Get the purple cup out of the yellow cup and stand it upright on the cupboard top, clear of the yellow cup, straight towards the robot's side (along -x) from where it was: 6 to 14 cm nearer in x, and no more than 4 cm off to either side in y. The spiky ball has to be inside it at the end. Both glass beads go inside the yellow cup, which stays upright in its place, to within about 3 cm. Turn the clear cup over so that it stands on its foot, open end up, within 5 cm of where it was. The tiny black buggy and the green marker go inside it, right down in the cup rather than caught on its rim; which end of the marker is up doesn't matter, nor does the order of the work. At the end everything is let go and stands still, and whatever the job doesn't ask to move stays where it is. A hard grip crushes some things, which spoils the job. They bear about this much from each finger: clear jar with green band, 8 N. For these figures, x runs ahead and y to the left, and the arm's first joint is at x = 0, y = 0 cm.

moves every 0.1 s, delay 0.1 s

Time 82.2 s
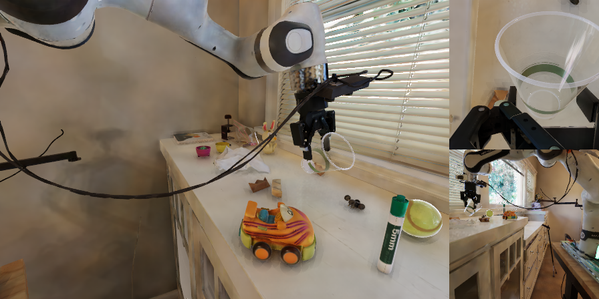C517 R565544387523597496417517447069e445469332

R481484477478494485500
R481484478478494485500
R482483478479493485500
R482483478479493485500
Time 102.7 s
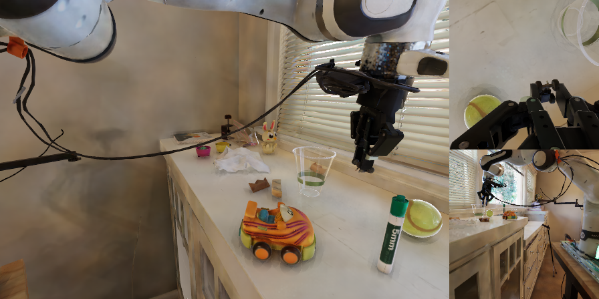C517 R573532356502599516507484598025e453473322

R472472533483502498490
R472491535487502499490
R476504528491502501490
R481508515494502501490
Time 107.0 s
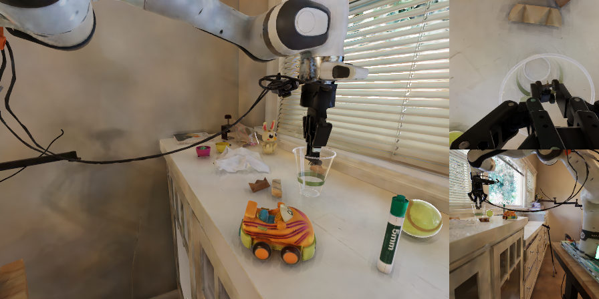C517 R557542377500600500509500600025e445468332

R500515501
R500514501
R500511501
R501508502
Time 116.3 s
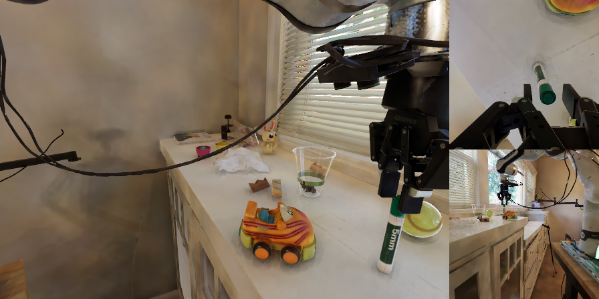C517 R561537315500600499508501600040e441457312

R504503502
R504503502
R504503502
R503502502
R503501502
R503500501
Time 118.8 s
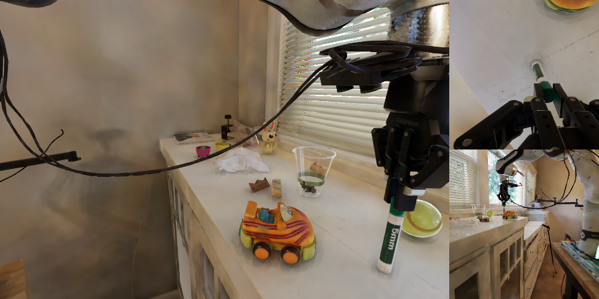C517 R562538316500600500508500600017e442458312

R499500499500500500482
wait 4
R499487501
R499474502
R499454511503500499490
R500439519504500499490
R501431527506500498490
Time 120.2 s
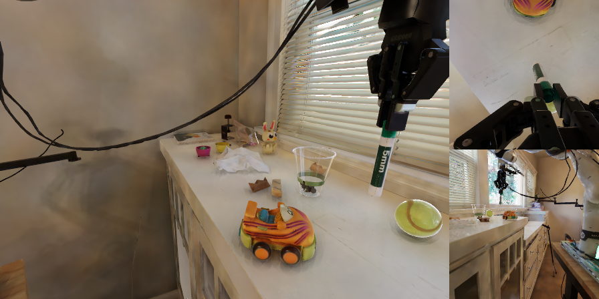C517 R561511327501600508509492599017e440456312

R507480554505500498490
R508491551504500498490
R509498551504500498490
R508501551503500498490
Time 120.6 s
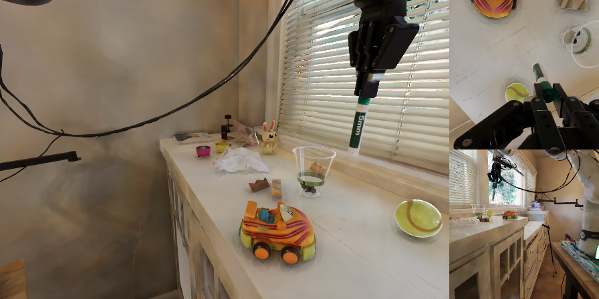C517 R560503344503599515508485599017e441458314

R508501551504500497490
R509502550504500497490
R510502547504501496490
R512502541503501496490
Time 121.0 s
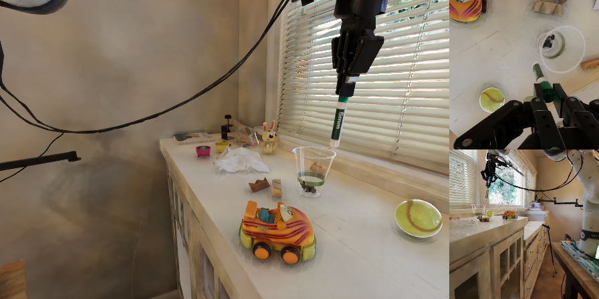C517 R559503356503598518507481598017e442459317

R512502535503501496490
R512502528502501496490
R512504522502501497490
R512505519
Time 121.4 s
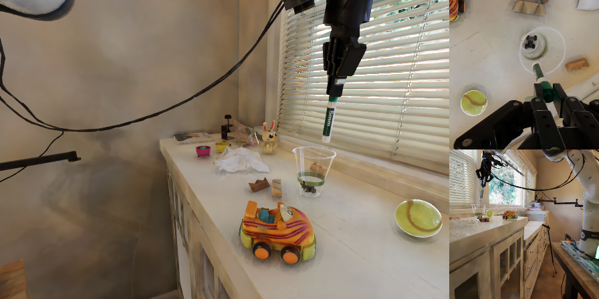C517 R560503366504598521507479598017e443461320

R511506517501501498490
R511507516
R511507516501501499490
R510506516
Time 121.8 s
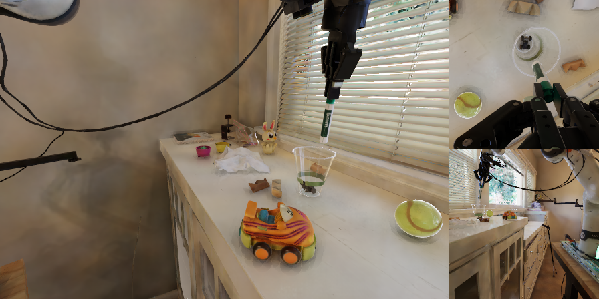C517 R560505368504598521507479597017e444462321

R510506516
R508505513
R507503510
R507501508
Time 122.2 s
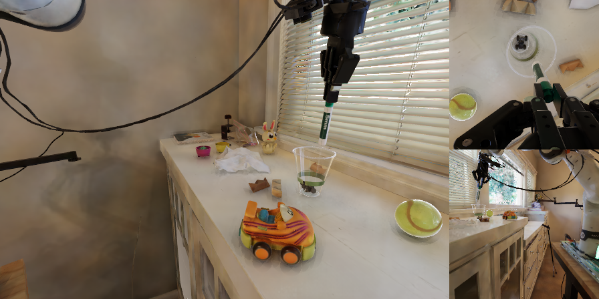C517 R561506371504598521507478597017e445464322

R506500507
R506500507
R506501506
R505502504
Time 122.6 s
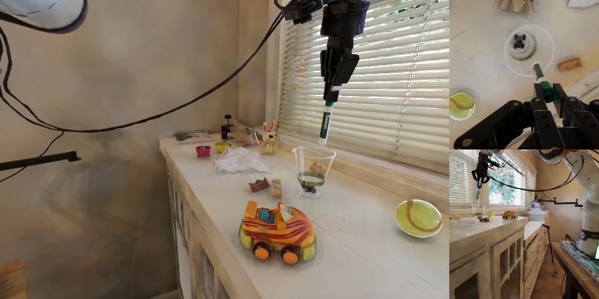C517 R561506372504598522508478597017e446464322

R504501502
R503501501
hold
hold
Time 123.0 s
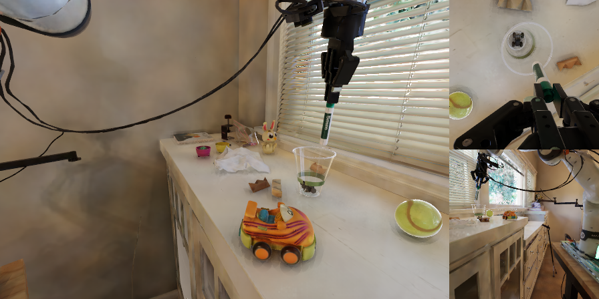C517 R562507373505598522508478597017e447465323

hold
hold
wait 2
R490510494
R481520488499500498490
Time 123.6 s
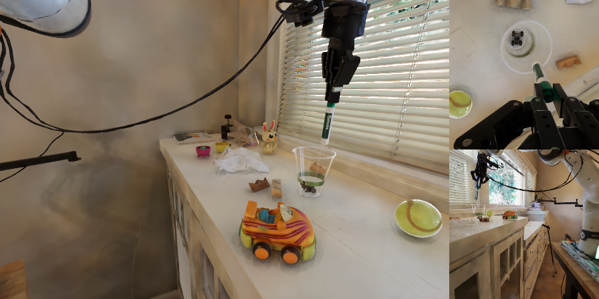C517 R563507373505597522508478597017e446465323

R470529483498500497490
R458534477496499497490
R455528476496498498490
R457530477496498499490
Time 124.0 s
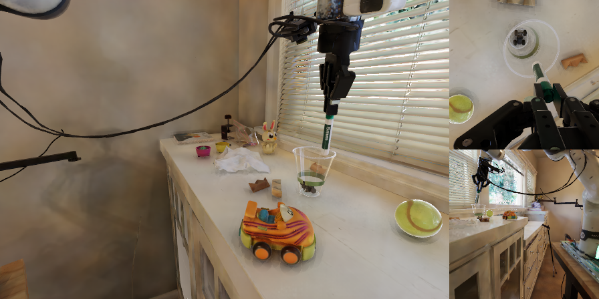C517 R561514372509597522510477597017e440459321

R462533478496497498490
R470527481496497498490
R477528485496497499490
R483525489497497499490
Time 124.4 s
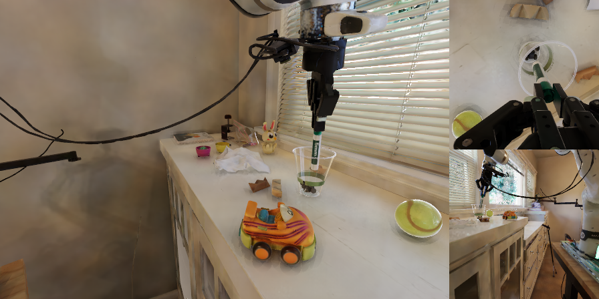C517 R554522369510597521510478597017e432452319

R487520491497497499490
R489517492497497499490
R491514493497496499490
R492513494497496499490
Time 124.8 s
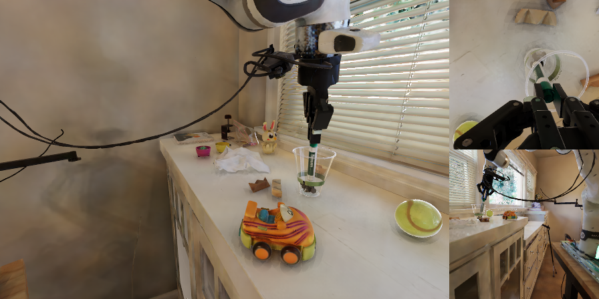C517 R553528368510597521510478597017e431451319

R494512495497496499490
R494509495497497499490
R496509497498497499490
R497510498498497499490
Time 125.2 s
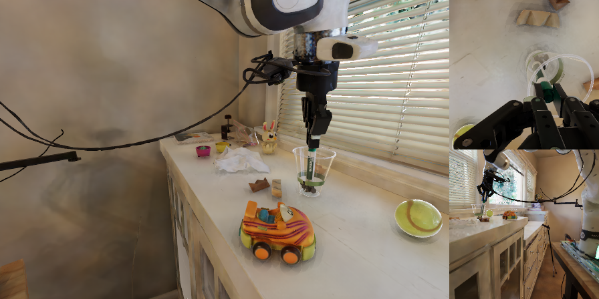C517 R553531368511597520510479597017e431451319

R499511498498497499490
R499513499498497500490
R498511499498497500490
R498508499498497500490
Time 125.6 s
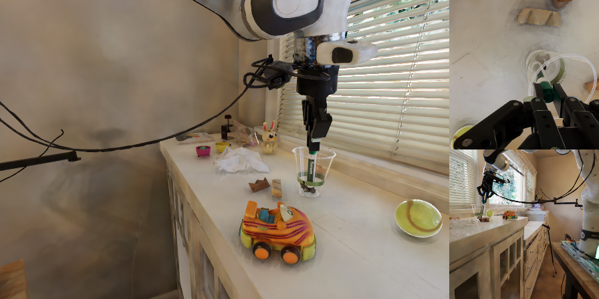C517 R553533368511597520510479597017e432452319

R498505499498497499490
R497504499498497499490
R497504499498497499490
R497504498498497500490
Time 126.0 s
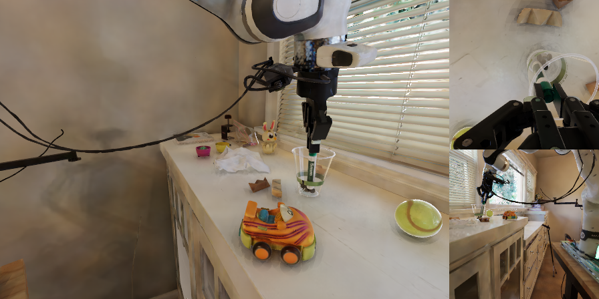C517 R553533369511597520510479597017e432452320

R497504497498497500490
R497504497
R497504497
R498503497
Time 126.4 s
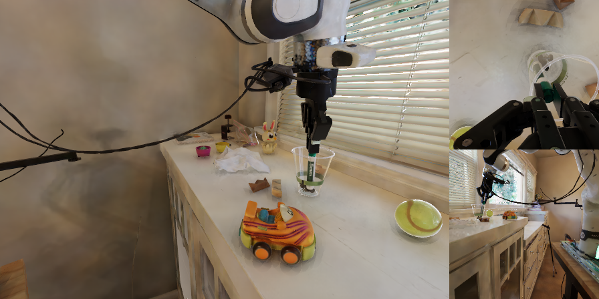C517 R553534368511598519508480598017e432452320

hold
hold
hold
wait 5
R500499499500500500514
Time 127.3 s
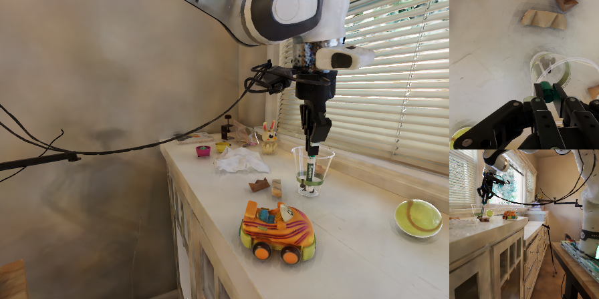C517 R553535368510598518507481598017e432452320

R499499500500500500510
R499499500500500500510
hold
hold
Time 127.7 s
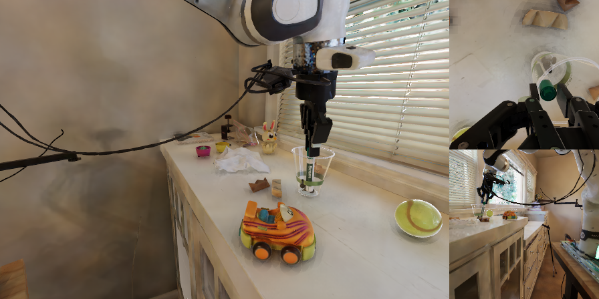C517 R553535368510598518507481598027e432452320

hold
hold
hold
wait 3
R498488499
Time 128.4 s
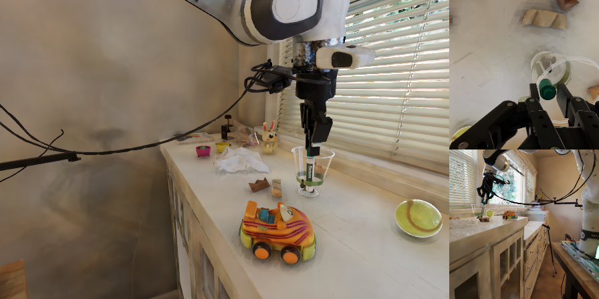C517 R553534368511598518507481598027e432452319

R497477497
R490461494500500500532
R483449490500500501532
R479447489500501502530
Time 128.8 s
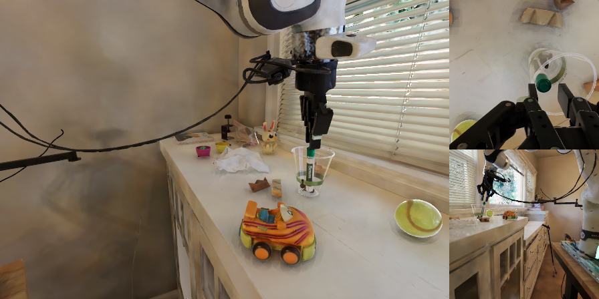C517 R552526367512597519506480598038e429450318

R477449489500501502521
R483467492499501502513
R490484496499501503500
R495498498498502503500
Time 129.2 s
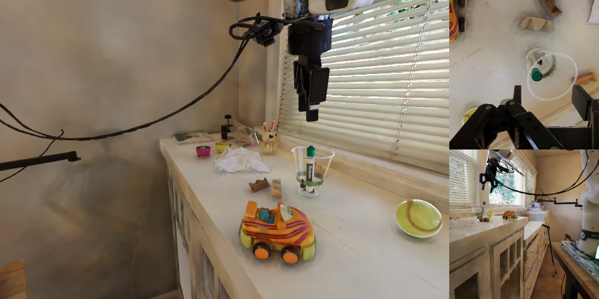C517 R547514365513597520505479598060e423446314

R498504499498502503500
R499505500498501503500
R499504500499501502500
R501503500
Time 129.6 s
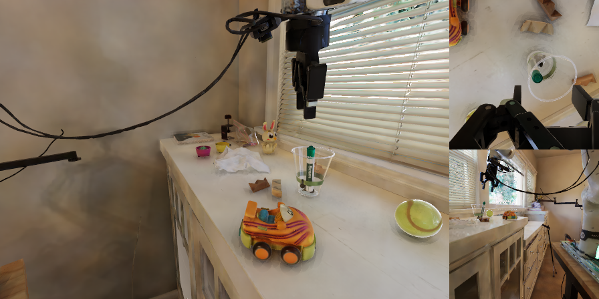C517 R546513364512597520506480598060e423446314

R502501500
hold
R502499500
R502498501
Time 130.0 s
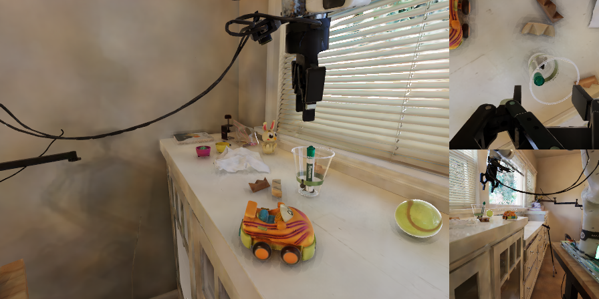C517 R545514364511598519507480598060e423446314

R502498501
R502499501
hold
hold
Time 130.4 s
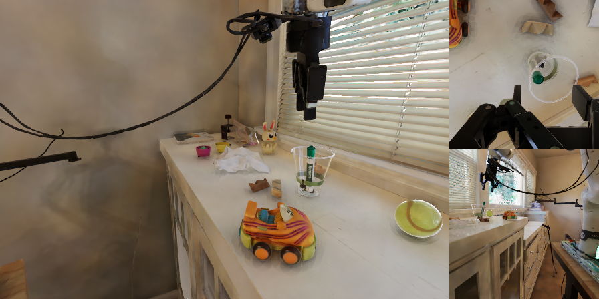C517 R546514364511598519507480598060e423446314

hold
hold
hold
hold
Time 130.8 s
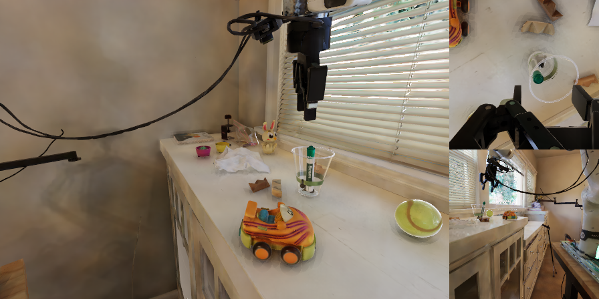C517 R546514364511598519507480598060e424446314

hold
hold
hold
hold
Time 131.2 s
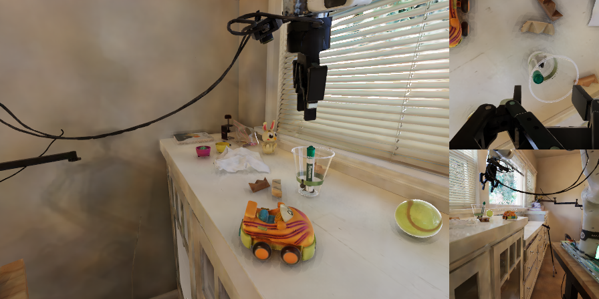C517 R546514364511598519507480598060e424446314

hold
hold
hold
hold
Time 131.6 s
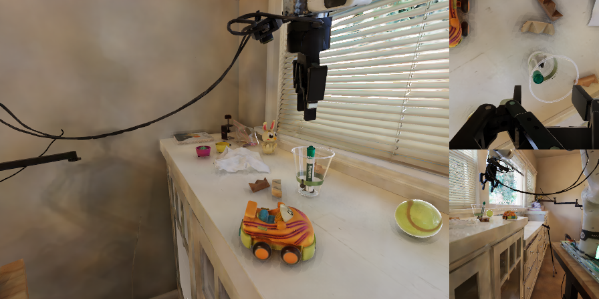C517 R546514364511598519507480598060e424446314

done
